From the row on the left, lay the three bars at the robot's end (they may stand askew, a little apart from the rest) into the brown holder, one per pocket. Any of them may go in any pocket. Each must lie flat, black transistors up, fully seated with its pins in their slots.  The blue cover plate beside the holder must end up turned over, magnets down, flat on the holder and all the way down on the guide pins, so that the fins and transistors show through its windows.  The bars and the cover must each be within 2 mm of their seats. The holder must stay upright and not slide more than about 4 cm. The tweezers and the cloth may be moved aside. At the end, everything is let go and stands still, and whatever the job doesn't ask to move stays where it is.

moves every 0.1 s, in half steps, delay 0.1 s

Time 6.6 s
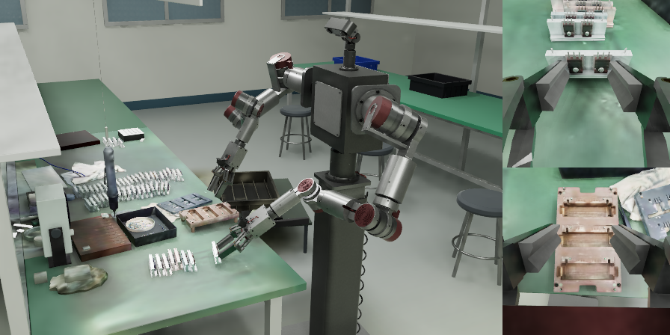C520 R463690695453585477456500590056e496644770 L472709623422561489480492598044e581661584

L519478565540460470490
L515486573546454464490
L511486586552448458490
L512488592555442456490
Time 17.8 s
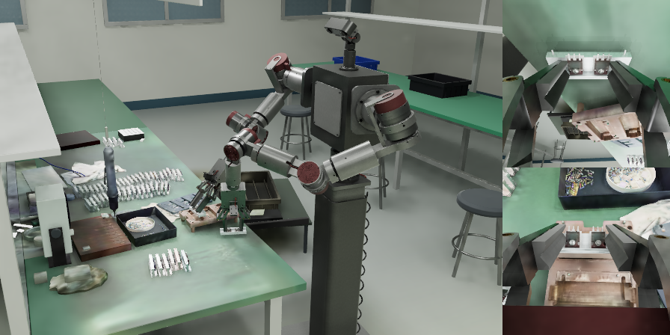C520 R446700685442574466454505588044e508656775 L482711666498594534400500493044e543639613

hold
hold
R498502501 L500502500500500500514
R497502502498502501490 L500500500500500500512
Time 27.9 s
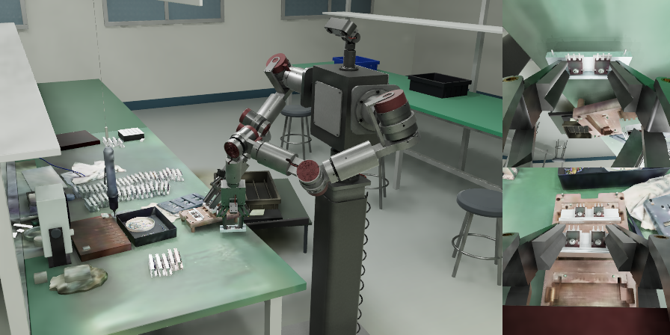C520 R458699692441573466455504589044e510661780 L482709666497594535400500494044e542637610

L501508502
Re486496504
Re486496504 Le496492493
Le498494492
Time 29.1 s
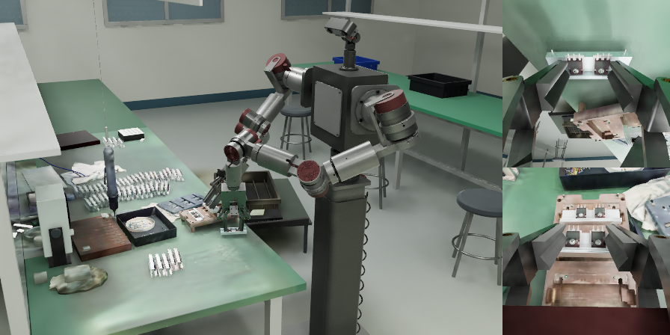C520 R458699692441573466454505589044e509661780 L483711666498594535400500494044e543637610

R500504500498498501490 L500500500500500500512
R499506503497498502490 L499496498500500500510
R497508502 L501492497
R499512503497500502490 L501474490
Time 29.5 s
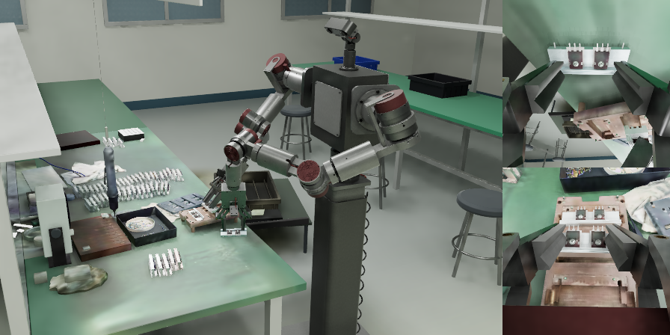C520 R458699692440572464454506589044e509661782 L482711666498593535400500494054e542637609

R499510503495500503490 L502458483
R500510504e488504516 L499458482
R499506503e485500511 L498464485
L498480492
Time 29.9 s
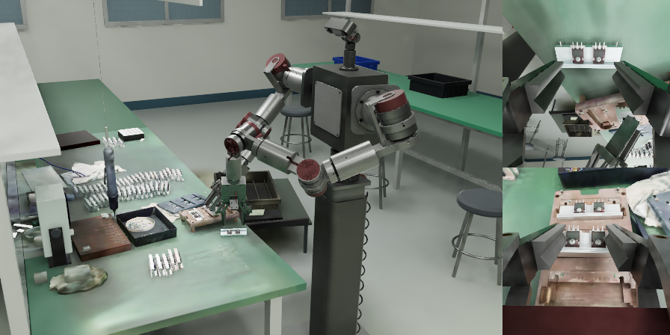C520 R458702693440571463454507588044e508663785 L483704663498594535400500494054e542635607

L499494498
hold
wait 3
R499502503497500499490
R500502504
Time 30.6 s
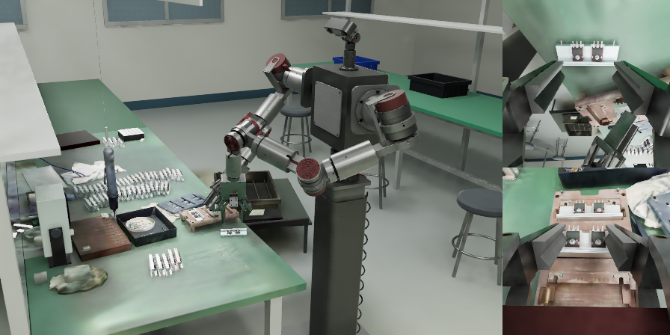C520 R458702693440570463453507588044e508663785 L482702663497593535400499494054e541634606

R500504507
R500504504497500499490
R500506504
R500508504
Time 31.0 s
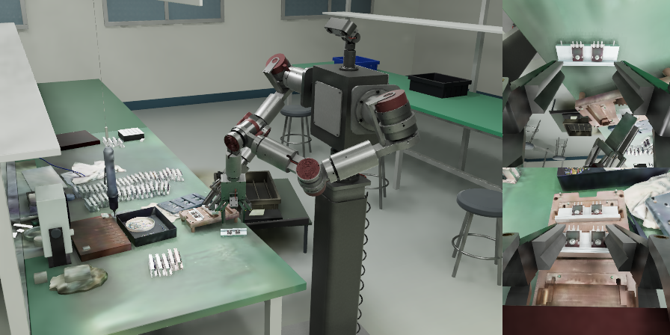C520 R458702693440570461454509588044e507664787 L482702663497594535400499494054e541634606

R499508503
R499506503
R499508503502500499490
R500510500e490496499
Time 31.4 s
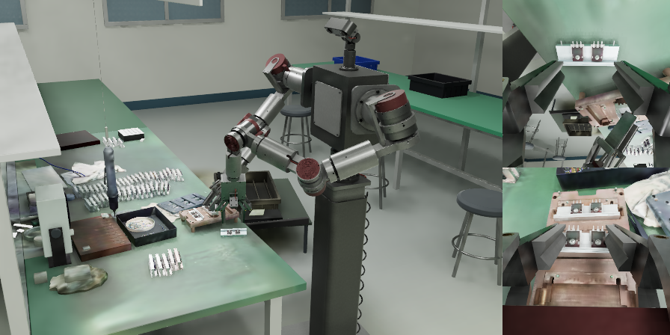C520 R458703694440569461454510588044e507664788 L482702663497594535400499494054e541634606

R500508500
R498506501
R500506500
R500504500
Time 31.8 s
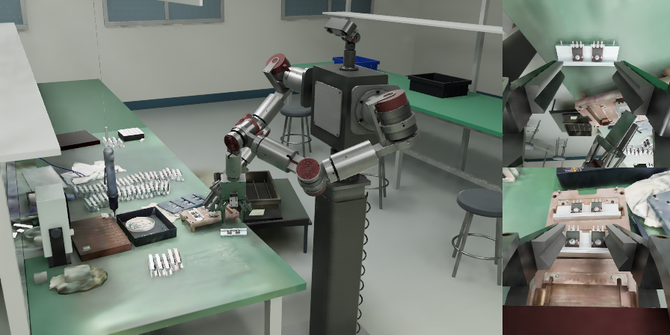C520 R457703693440569461453509588044e506664788 L482702663497594535400499494054e541634606

R501504502
R501504502
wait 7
R500498500
R498494501
R500490500
R499486498
R506480490508502498490
R511474480517502497490
R510476478512500500490
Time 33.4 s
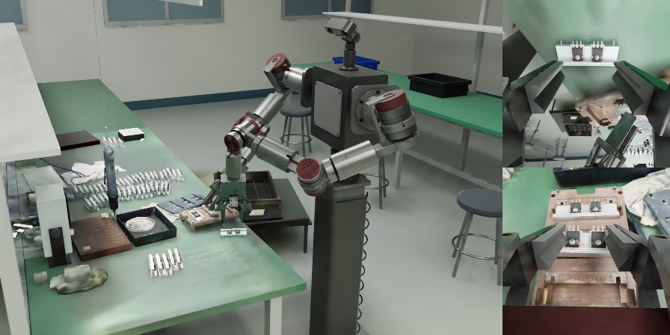C520 R458702694441573465455506589044e506662784 L482702663497594535400499494054e541634606

R507486484504500500490
R502500496
R499504503498498501490
R499508505496498500490
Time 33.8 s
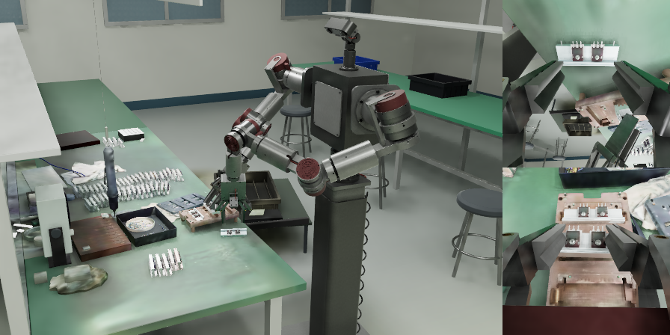C520 R459699691441574467455503589044e506658779 L482702663497594535400499494054e541634606

R497512506
R499508505
hold
hold
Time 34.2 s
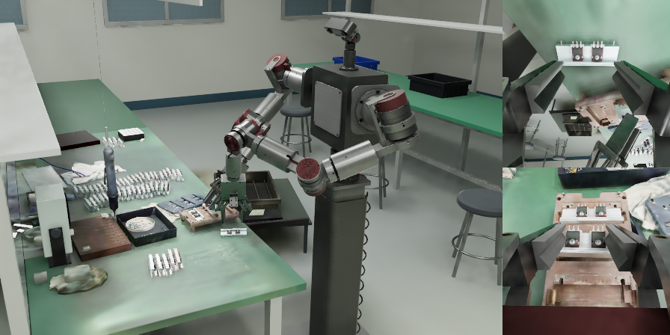C520 R458700692441573467455504589044e506659780 L482702663497594535400499494054e541634606

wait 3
R500502500498500501490
R500504500
R499506503496500500490
R498504504494498501490
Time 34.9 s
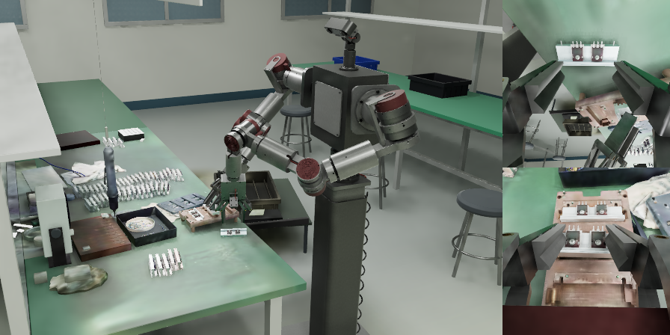C520 R458701692441573465454505589044e506660782 L482702663497594535400499494054e541634606

R499506505
R499508505496500500490
R499506503
R500506504497498502490
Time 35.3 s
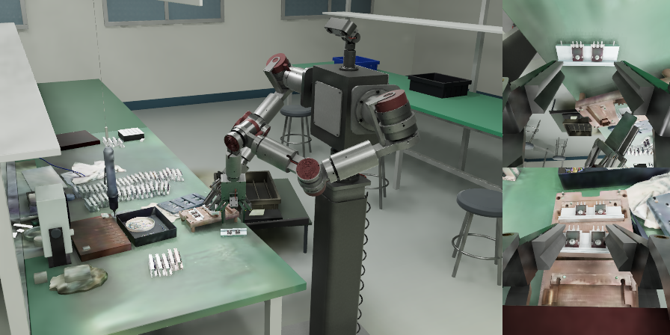C520 R458702693440571463454507588044e506662785 L482702663497594535400499494054e541634606

hold
hold
hold
hold
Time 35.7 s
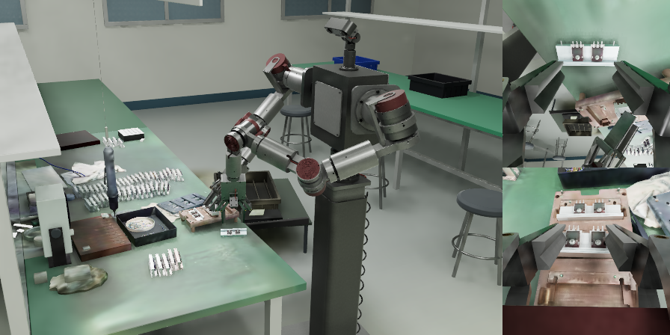C520 R458702693440570462453508588044e506663787 L482702663497594535400499494054e541634606

R499500503
R500500504501500497490
R500502504
R500502504
R499504505
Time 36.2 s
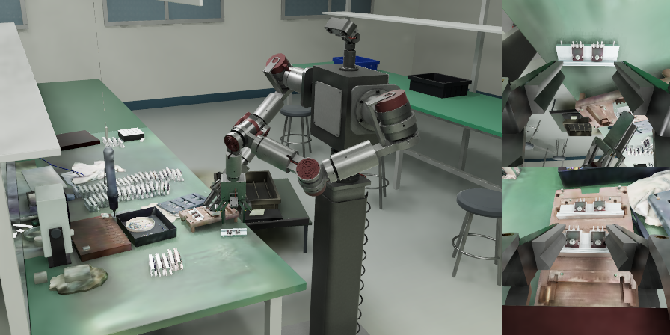C520 R458702693441571461453509588044e506663787 L482702663497594535400499494054e541634606

R498504504
R499506503
R499508503
R499510503
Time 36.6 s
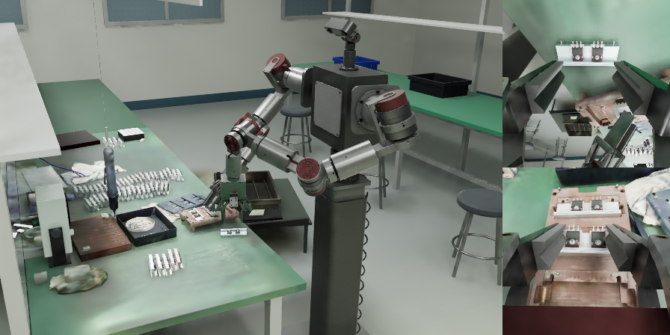C520 R458703694441571461453508588044e506663788 L482702663497594535400499494054e541634606

R501510502
R500508500
R500506500
hold
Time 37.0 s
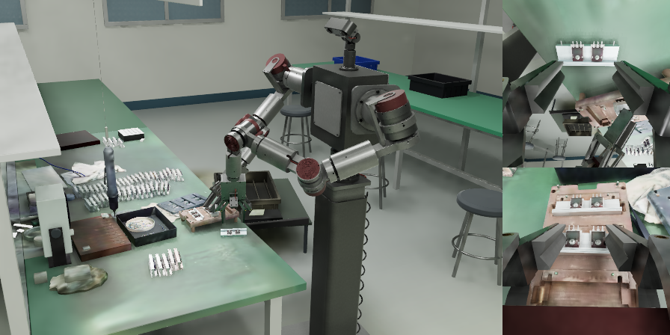C520 R458704694441571461453509588044e506664788 L482702663497594535400499494054e541634606

Re492496498
Re492496498
hold
hold
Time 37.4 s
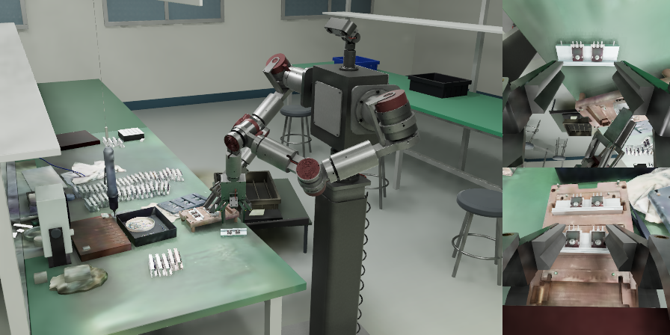C520 R458705694441571461453508588044e505663788 L482702663497594535400499494054e541634606

hold
R500500500501500497514 L501494495509494495485
R500500500501500497511 L503486489517486490485
R500490500500500500508 L504476479526478485489
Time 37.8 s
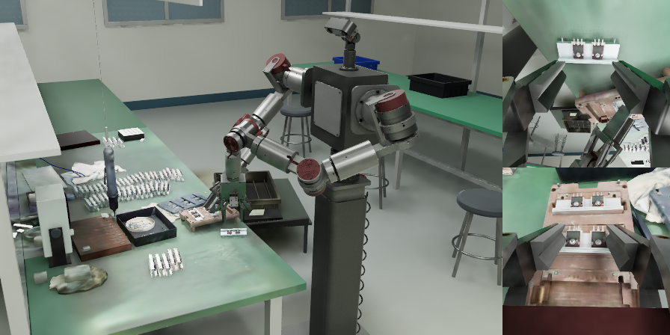C520 R458705694442571461452509588050e505663788 L482700662498592539400502491046e542635604

R498480501 L505470474533474481500
R509470488502488499500 L508462463545464474500
R520464475504474500500 L511454459554458469500
R532472456505456501500 L510448450560452465500
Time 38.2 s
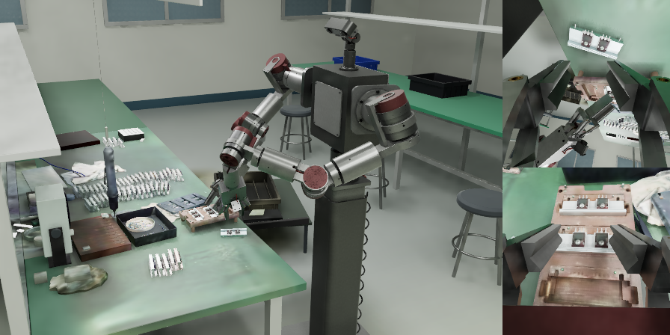C520 R460702693444572459447508584054e503662788 L484693657501577564406523473040e546637594

R544484440507440500500 L511444447566448462500
R554492427511426498500 L511446447563450461500
R560494416512416500500 L511450447559452463500
R557490418509420499500 L510458455552458470500
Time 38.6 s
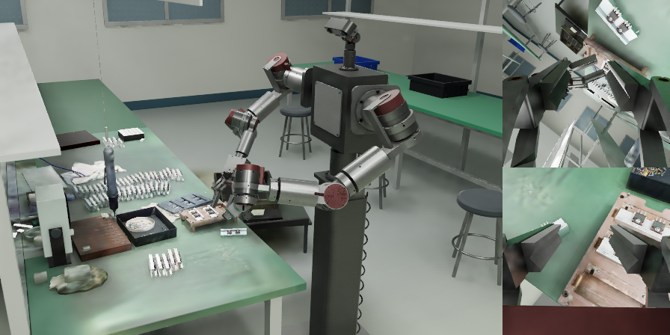C520 R471699679469576442413502549054e495657788 L486681647489542590431562463040e558645581

R553492425510428497500e484452445 L512468461545464474500
R544502440507446496500e507464440 L509476472535474480500
R542510450504460495500 L507482477526480485500
R525526471503476498500 L505490488516488491500
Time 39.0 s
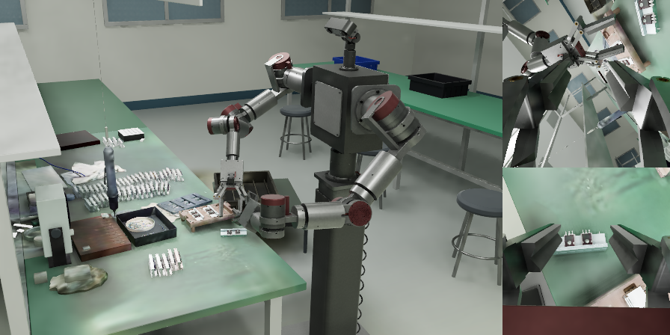C520 R481701666499580440400500502054e492649780 L488674640473517595453583471040e572654577

R512532484501490497500 L503498494507494496500
R506532494e524514493
R502524496e526516497
R506514499 Le506492487
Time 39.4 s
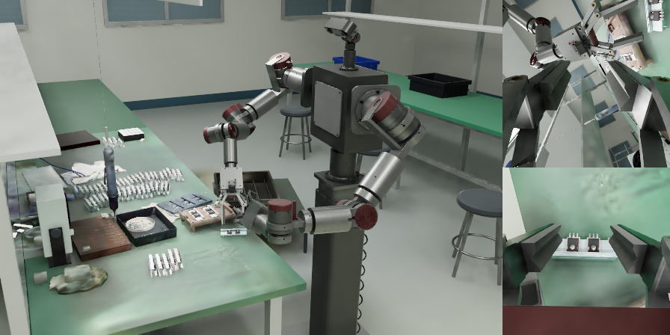C520 R483707663504581441400500494054e494648776 L488673639469513594456586473040e576656576

R504502500 Le505492485
hold
hold
hold
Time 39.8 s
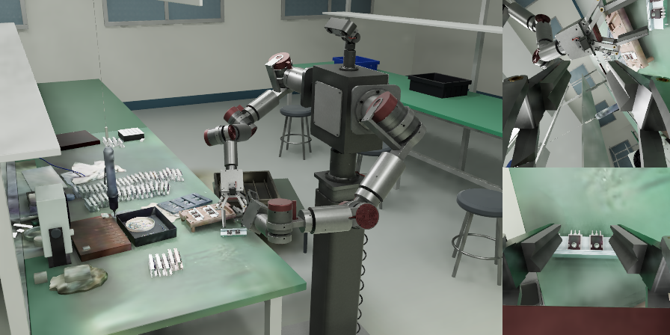C520 R483708663504581441400501494054e495649776 L488672639469513594456586473040e576655575

hold
hold
hold
hold
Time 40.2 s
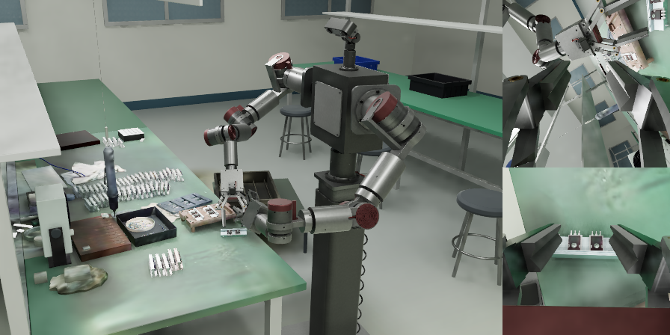C520 R483708663504581441400501494054e496649776 L488672639469513594456586474040e576655575

hold
R500504500
R499508498498502501500
R501512497
R502516499
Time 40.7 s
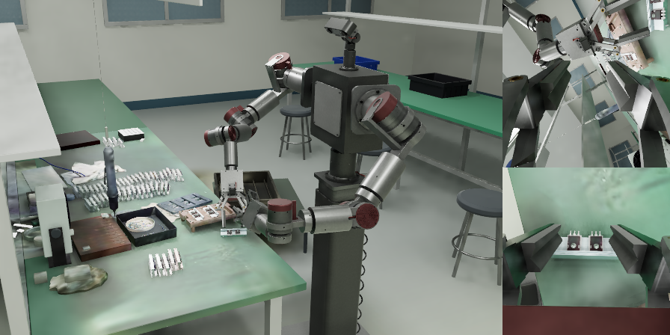C520 R483709662504580440400500494054e496650776 L488672639469513594456586474040e576655575

R502516499
R502518499e518512499
R502514499e518512499
R504510500
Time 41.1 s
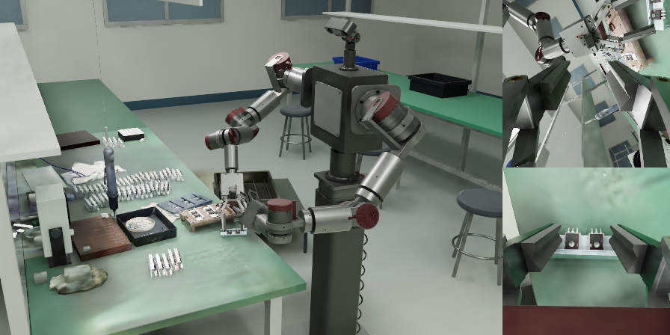C520 R483712662503580440400500494054e498651776 L488672639469513594456586474040e576655575

R500504500497500499476
R500502500498500501476
R501502502500502500484
R505502501502500499487
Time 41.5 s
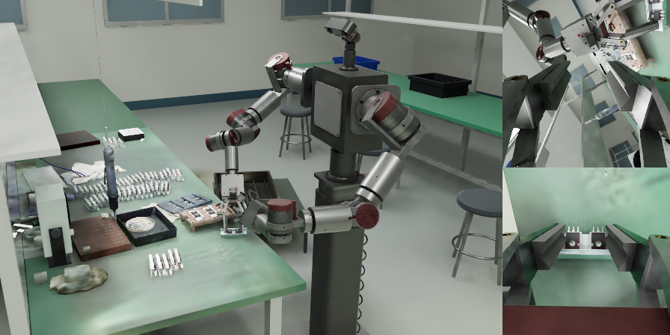C520 R483712662503580439400500494044e499652776 L488672639469513594456586474040e576655575

R501500502502500499487
R498498501500500500487
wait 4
R500488500
R500478500
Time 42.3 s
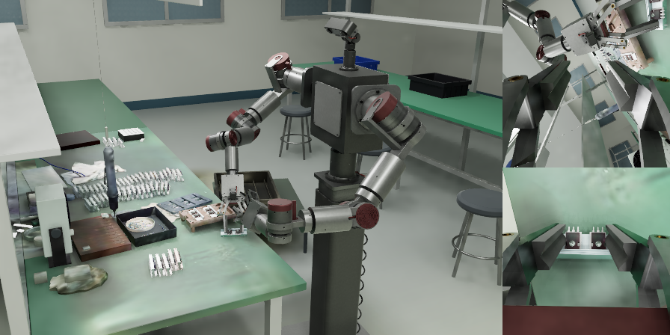C520 R484713662504580440400500494044e499652776 L488672639469513594456586474040e576655575

R499458503500504500490
R497442506500506500490
R489442520497520502490
R483450535497534502490
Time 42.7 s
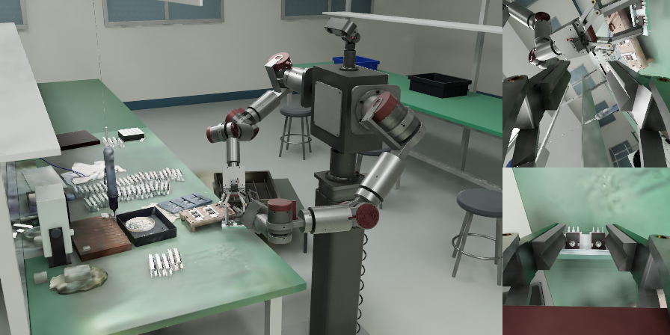C520 R483703663501579439400501500044e498652777 L488672639469513594456586474040e576655575

R478472561497552502490e536548534
R474482578495568503490e556556532
R473492592495580503490
R473492597495586503490
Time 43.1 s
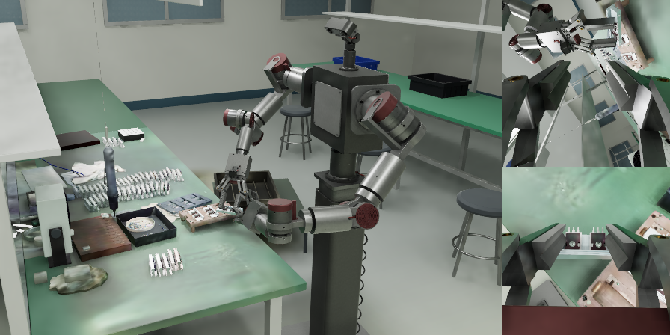C520 R477696677473577443410501544044e504659782 L488672639469513594456586474040e576655575

R479494587495576503490
R483496575495564503490e537508488
R487502554496546500490e514502492
R487504538497530502490
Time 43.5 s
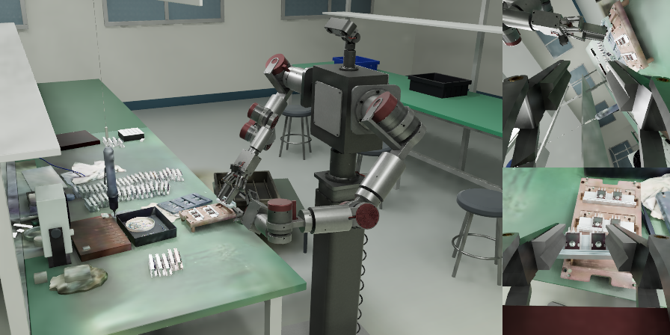C520 R472696695446575463446503584044e515664782 L488672639469513594456586474040e576655575

R493510520497516502490
R498514508
R499514505e483502515
R500512504e478502513
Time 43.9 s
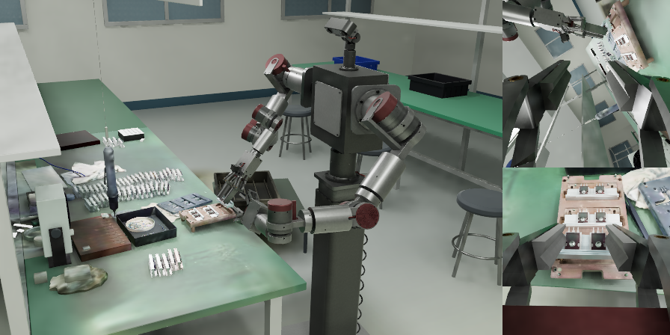C520 R472698699442574467455504589044e516664782 L488672639469513594456586474040e576655575

R495506503
R497504502498500501490
hold
hold
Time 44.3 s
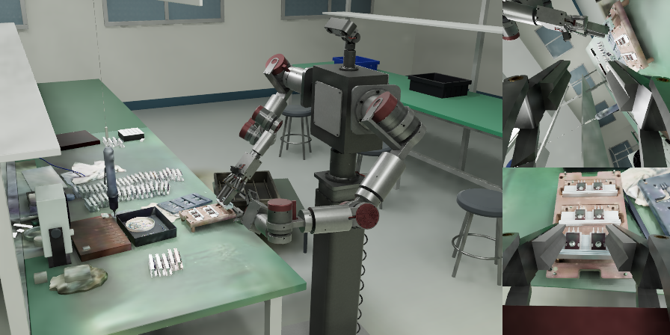C520 R471699699441574466455504589044e514665784 L488672639469513594456586474040e576655575

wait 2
R500502500
R500504500497498499490
R501508502
R499512503497500502490
R499510503495500503490
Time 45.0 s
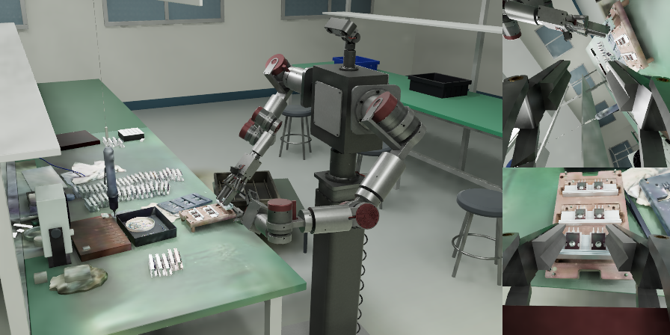C520 R471700699441573465454506589044e514666786 L488672639469513594456586474040e576655575

R499510503494498501490e485506522
R499510503e482502517
R498506504
hold
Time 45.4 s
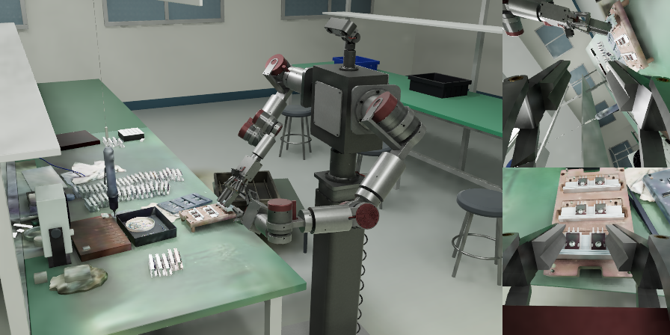C520 R471702699441571461453509588044e513667789 L488672639469513594456586474040e576655575

hold
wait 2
R498504504499500503490
R497504506500502504490
R497504506
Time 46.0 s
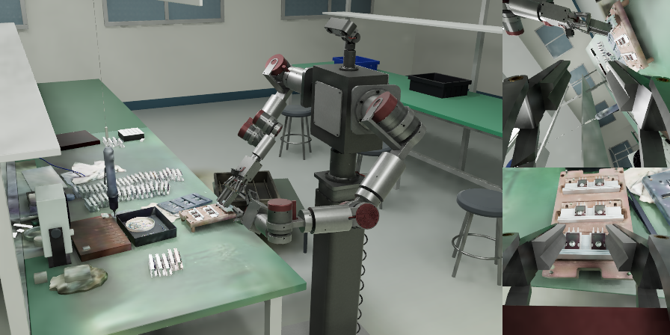C520 R470702700440570462453508588044e512667790 L488672639469513594456586474040e576655575

R498504504499502503490
R498506504
R500506504
R502506503
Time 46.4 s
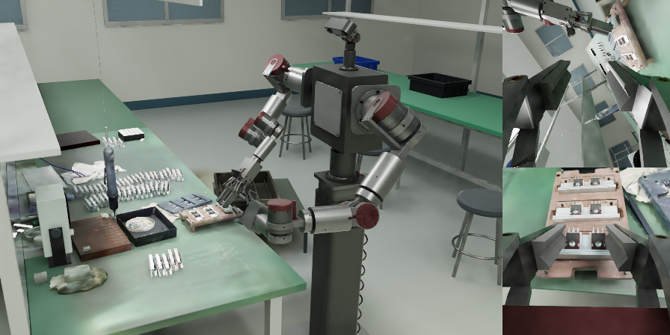C520 R470703701439569462454508588044e513668791 L488672639469513594456586474040e576655575

R499506503
R501508502e489498504
R500510500e488498503
R497508499502498499490
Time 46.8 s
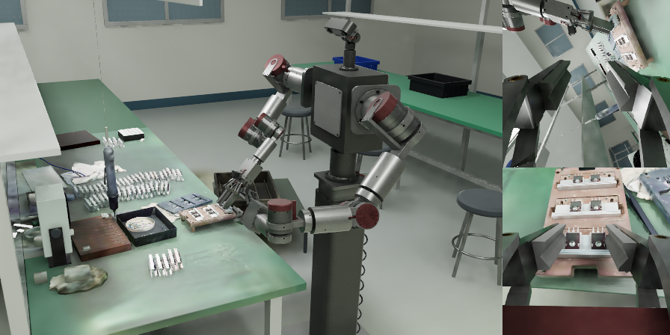C520 R470704701439569461454508588044e513668792 L488672639469513594456586474040e576655575

R500506500
hold
hold
hold
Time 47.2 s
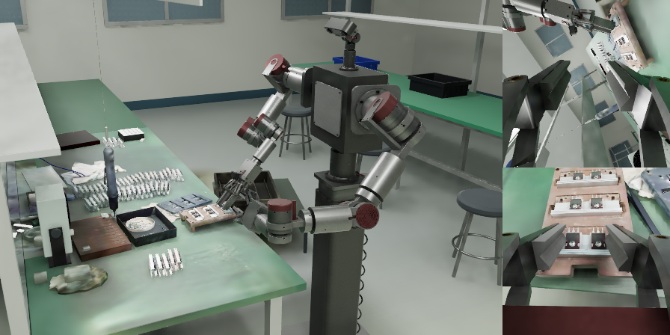C520 R470705701439569461453508588044e512668792 L488672639469513594456586474040e576655575

hold
R500500500500500500514
R500500500500500500511
R500500500500500500508
hold
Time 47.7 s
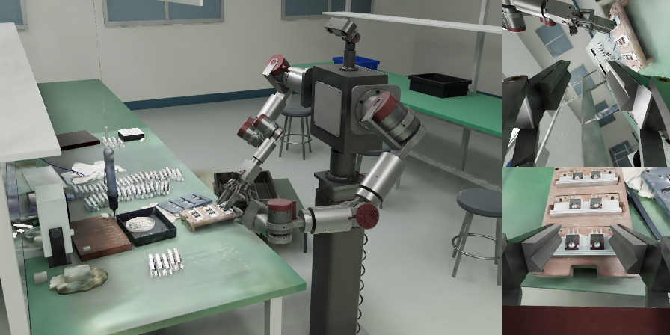C520 R470705701439569462453508588054e512668792 L488672639469513594456586474040e576655575

hold
hold
R500490500
R500480500
R500472500
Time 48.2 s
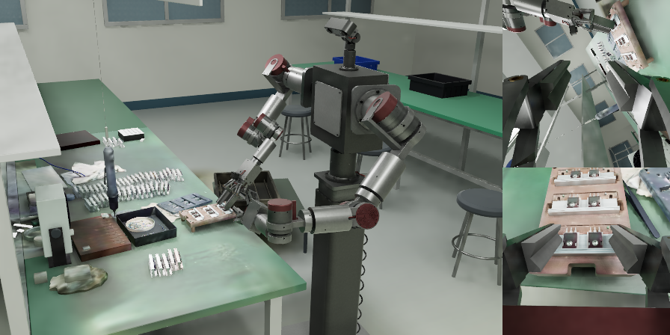C520 R470704702439570462454507588054e511668792 L488672639469513594456586474040e576655575

R499464498
R501474497
R501486497
R500496500
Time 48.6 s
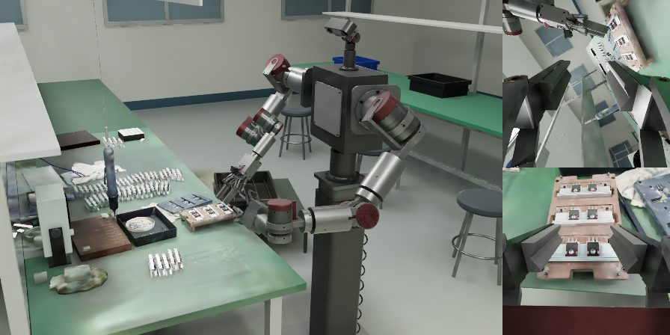C520 R470699702439570463454507589054e510666790 L488672639469513594456586474040e576655575

hold
hold
hold
R486498515504496495463
R471498529510494489463
